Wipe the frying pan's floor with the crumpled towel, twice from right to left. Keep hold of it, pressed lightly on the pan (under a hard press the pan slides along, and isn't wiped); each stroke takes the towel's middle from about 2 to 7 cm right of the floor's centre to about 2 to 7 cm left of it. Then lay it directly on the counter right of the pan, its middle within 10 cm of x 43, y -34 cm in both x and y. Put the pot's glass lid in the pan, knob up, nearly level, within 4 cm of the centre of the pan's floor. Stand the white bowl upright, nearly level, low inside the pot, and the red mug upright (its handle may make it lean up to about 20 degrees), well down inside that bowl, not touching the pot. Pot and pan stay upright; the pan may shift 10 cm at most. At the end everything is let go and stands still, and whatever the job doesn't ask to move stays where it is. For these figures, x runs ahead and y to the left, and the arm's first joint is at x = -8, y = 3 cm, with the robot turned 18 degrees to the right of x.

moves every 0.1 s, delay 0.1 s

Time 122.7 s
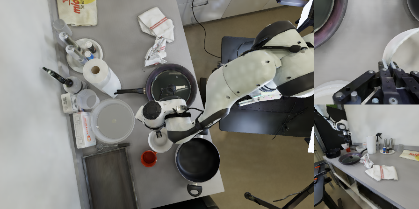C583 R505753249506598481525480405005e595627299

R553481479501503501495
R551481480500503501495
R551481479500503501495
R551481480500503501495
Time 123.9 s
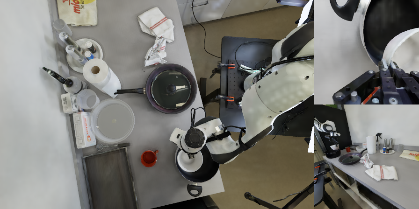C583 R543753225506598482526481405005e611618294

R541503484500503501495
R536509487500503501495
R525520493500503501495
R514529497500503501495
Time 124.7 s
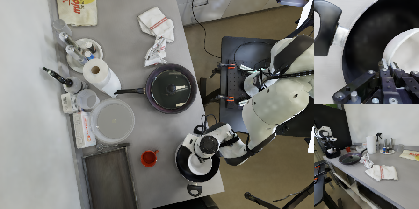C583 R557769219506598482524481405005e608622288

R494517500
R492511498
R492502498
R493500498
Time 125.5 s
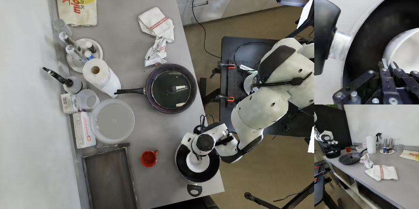C583 R557780219506598481522480404005e601628284

R495500499
R496501500
R497501500
R497501500
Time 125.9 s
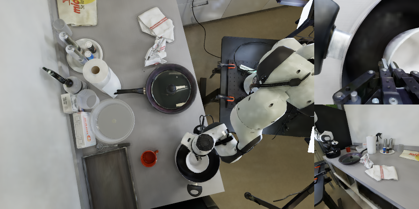C583 R556780219505598481522480405005e600629284

R498501501
R498501501
R498501501
R498501501
R498501501
R499501501
hold
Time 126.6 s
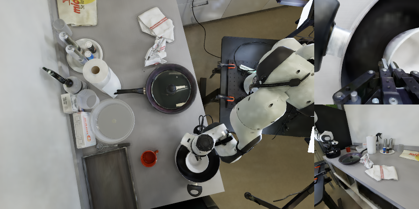C583 R556780219505598481524480405005e600629284

R500501502
R500501502
R500501502
R500501502501501500525
R501501502501501500525
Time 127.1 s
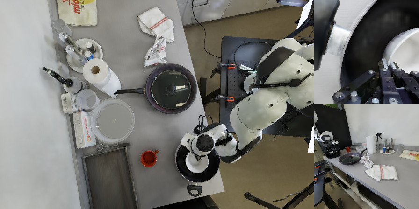C583 R556780219505598481524481405006e600629284

R501501502501501499524
R501499499500501499514
R501496497500501500505
R501495498
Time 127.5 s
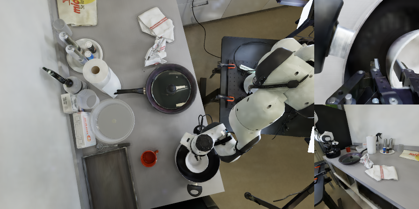C583 R555782220505598482523481405031e599630283

R502496499
R502496500
R502496501
R501496501
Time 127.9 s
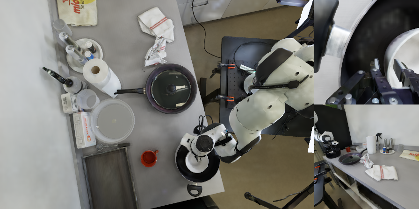C583 R555781219505598482523481404031e600629283

R501497501
R502497502
R502479502
R503460502
R492446502
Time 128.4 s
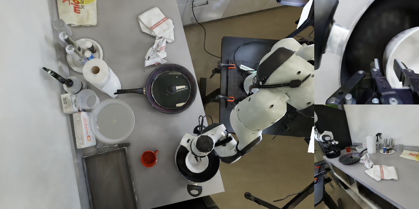C583 R555779218505598482523481404031e601628284

R483438502
R470454504502500500500
R460473504
R452491503503500500500
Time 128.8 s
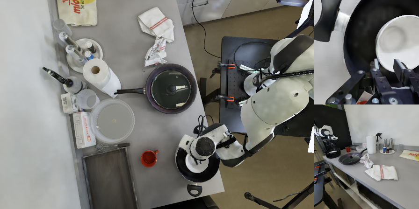C583 R550763218504598483524483404031e608621288

R448503500
R446508497503500500500
R445511494
R445511493502500499505
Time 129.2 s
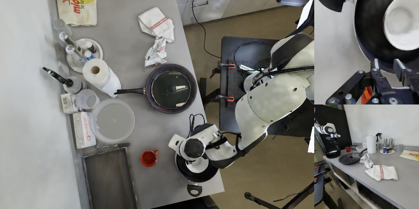C583 R537758220503599486524486404031e606623289

R444511493502500499505
R444511493502500499500
R443511493502500500500
R442512493502499500500
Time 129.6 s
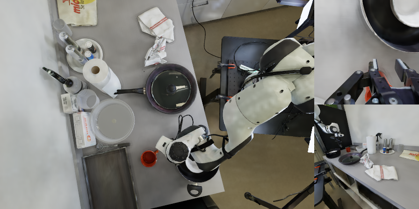C583 R522757220502599489523489403036e599628286

R443512493503499500500
R442513493
R443514492502499499500
R446515492
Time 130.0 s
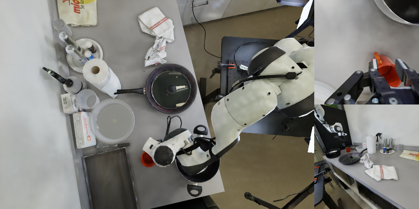C583 R510756219501600492523492403036e594634284

R456516493501499499500
R464522494501499499505
R471526494501498499505
R475527495
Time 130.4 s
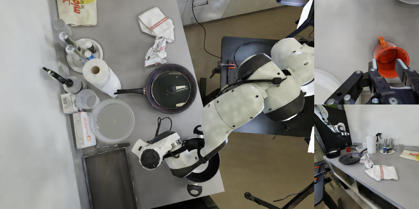C583 R497757218501600495522495403039e588642282

R478527495
R481525496
R483523497
R484522497
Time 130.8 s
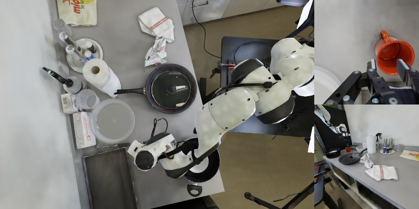C583 R493760218501600496522495402041e584648280

R485521498
R488521498
R491521499
R493520499
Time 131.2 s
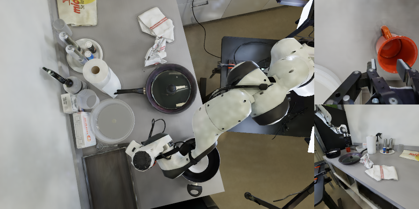C583 R490762217501600496521496402041e583651279

R494518500
R494516500
R494514500
R494514500
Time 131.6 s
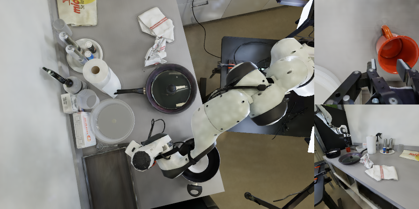C583 R490763217501600496521496402041e582652279

R495514500
R496514500
R497510499
R498505497
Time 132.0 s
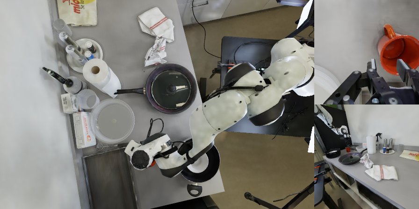C583 R489766218502600496523496403041e581654279

R499500496
R501497496
R502497497
R503498499
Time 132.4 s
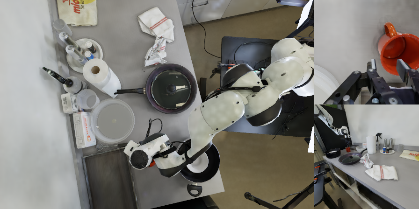C583 R488767217502600495524495403041e581656279

R503498501
R502499501
R502499501
R503499501
R503499500
R503499500
R503499501
R502499501
R502499501
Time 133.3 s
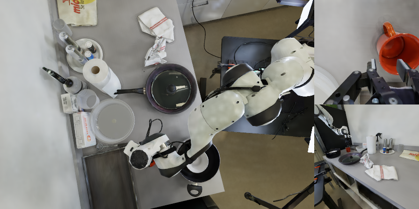C583 R488767217502600495524494403041e580656279

R502499502
R502499502
R502499502
hold
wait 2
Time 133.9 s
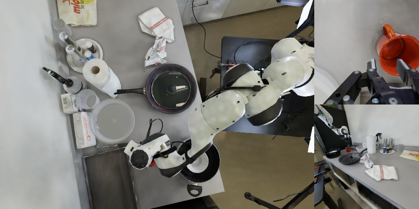C583 R489767217502600495524494403041e581655279

hold
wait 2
R499510500
R499520500
R498530500
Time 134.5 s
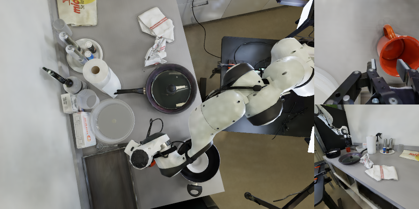C583 R489767218503600495524495403041e581655279

R496538499
R494534498
R493528497
R492517496
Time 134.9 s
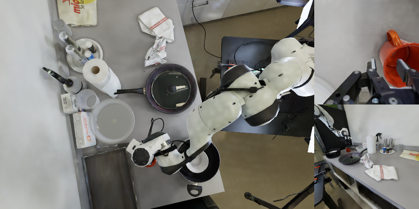C583 R491775218504600495523495403041e580658279

R491509496
R490505496
R490504496
R490504496500500503460
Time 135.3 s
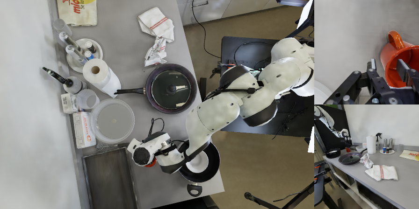C583 R491777219504600495523494403041e579659278

R491504496500500503460
R492505496500500502462
R494505497501499502472
R495505497501499501483
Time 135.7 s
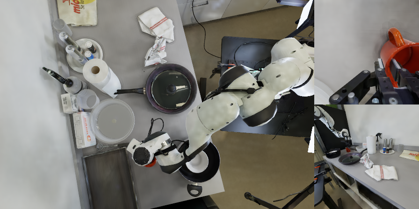C583 R490777218503600495523494403013e579659278

R496503498501499501492
R498503499501500501493
R500503500501500500493
R501503501501500500493
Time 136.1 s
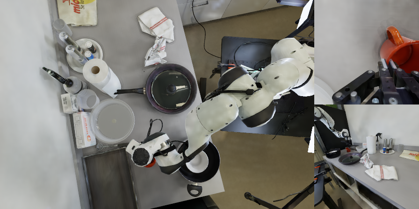C583 R488778217501600494524494403007e579661278

R502503501
R502503501
R502503501
R502503501
R502484501
R502465501
R502443502
R504424504
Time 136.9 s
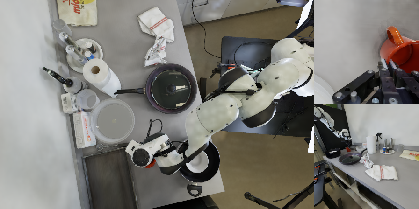C583 R487776216500600494524494403007e579660278

R514414505
R524413505502500497493
R541434505503501496493
R556456505504501494493
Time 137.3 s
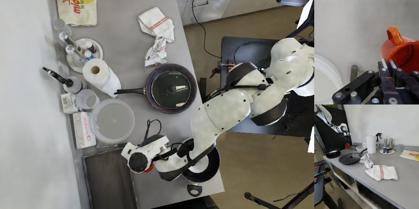C583 R486755215499600494525495403007e583651279

R563474506504502493494
R567485506505502493494
R568489507505502493493
R568489508505502494494
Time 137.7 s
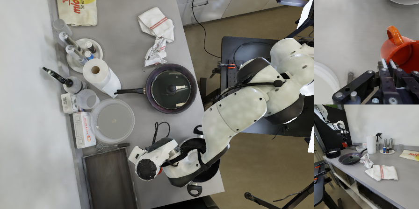C583 R499749213504600497525496403007e589642279

R568487509505502494493
R568486510505502495493
R566485510504502495494
R566485510504502495493
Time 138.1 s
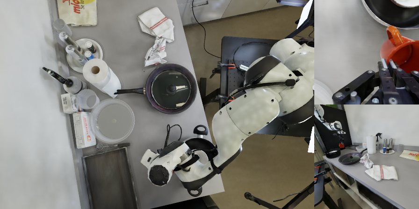C583 R514750211509600501525499403007e594636279

R566485510504502495494
R566486509504502495494
R566486509504502495494
R567486509505502495494
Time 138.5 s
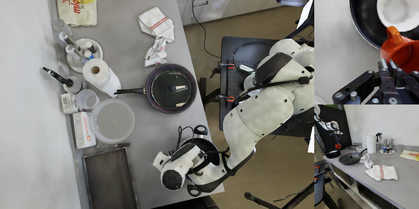C583 R528749210513599504525501403007e600631280

R566486509504502495494
R565492509504503496493
R564499509502503497493
R559503509501503498493
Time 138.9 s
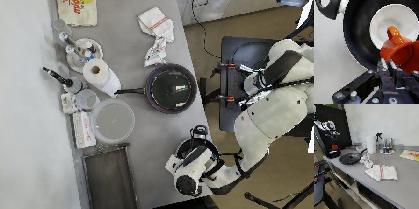C583 R543750209517598508526503403007e604627280

R541515510
R524524510
R512527510499503500494
R507526509499503500494
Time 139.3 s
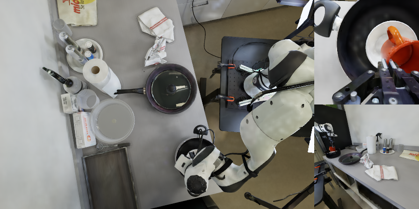C583 R552756210518598509526504404007e606626280

R505524507
R505520506
R505516505
R505510505
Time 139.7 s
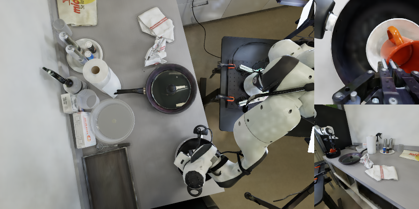C583 R553765210518598508525504403007e603630278

R505507505
R505504504
R504503504
R504503504
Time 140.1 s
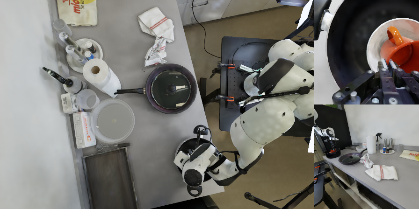C583 R553770211519598508525503403007e602632276

R504503504
R504503504
R504503503
R504503503
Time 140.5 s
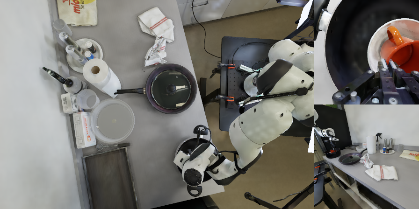C583 R553771211519598508524503403007e601632276

R504503503
R504503503
R504503503
R504503503
R504503503
R504503503
R504503503
R504503503500501501520
R504503503500501501520
R504503504500501501519
R505500505501501501509
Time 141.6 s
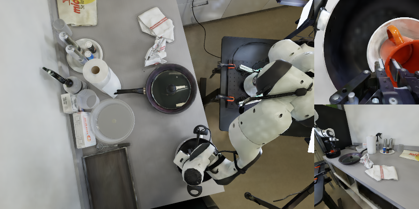C583 R553772211518598508524503403021e601633276

R504496505
R503493503
R502492502
R503492502
